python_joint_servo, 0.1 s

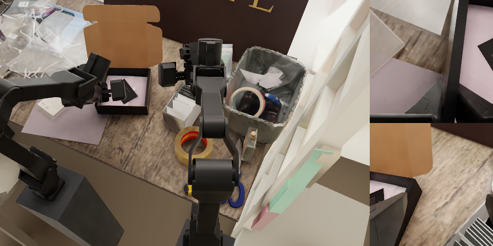R joints 20 101 68 -5 -24 -1, 433 3 156, 54 63 -55, 63 -74 -23, 66. L joints -7 83 39 -18 -19 -33, 316 246 40, 47 26 -84, 51 -86 2, 7. Camera -137 -240 882, 47 19 -86, 38 -92 0
right.servo_j([0.348, 1.762, 1.193, -0.085, -0.415, -0.016])
right.gripper.move(0.066)
left.servo_j([-0.127, 1.451, 0.675, -0.314, -0.327, -0.580])
left.gripper.move(0.007)

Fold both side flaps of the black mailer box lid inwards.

right.servo_j([0.349, 1.758, 1.179, -0.065, -0.413, -0.007])
right.gripper.move(0.026)
left.servo_j([-0.127, 1.439, 0.689, -0.340, -0.326, -0.579])
left.gripper.move(0.026)
